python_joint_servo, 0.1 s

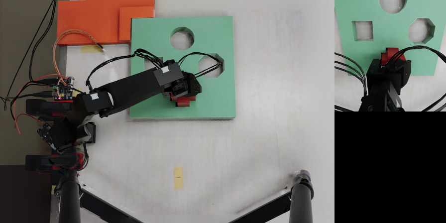R joints -23 32 -23 81 -113, 162 67 43, 2 0 -100, 100 0 2, 40. Camera 170 -44 542, -6 15 -99, 100 -1 -6
arm.servo_j([-0.401, 0.558, -0.395, 1.407, -1.970])
arm.gripper.move(0.040)

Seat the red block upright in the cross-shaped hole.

arm.servo_j([-0.401, 0.558, -0.394, 1.404, -1.970])
arm.gripper.move(0.000)
